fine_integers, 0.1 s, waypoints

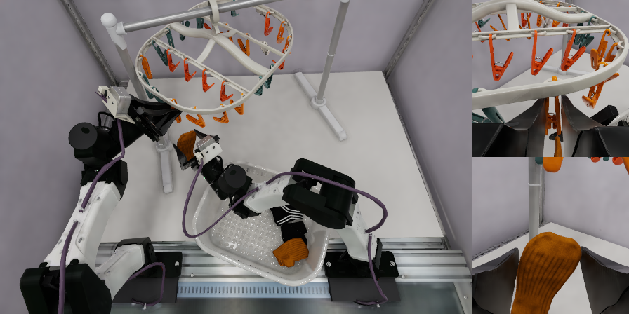R 301 178 225, 73 60 34, 62 -78 4, 63. L 311 187 354, 61 -76 20, -78 -62 1, 15. Camera -113 10 856, 49 4 -87, 0 -100 -4
30133,17786,22528,-14595,-5528,-21007,6347,31084,18716,35365,14944,-7037,18095,1471

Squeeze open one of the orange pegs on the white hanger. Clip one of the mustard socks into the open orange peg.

29982,17418,25403,-13773,-4965,-21361,4726,31104,18733,35371,15011,-6930,18199,0
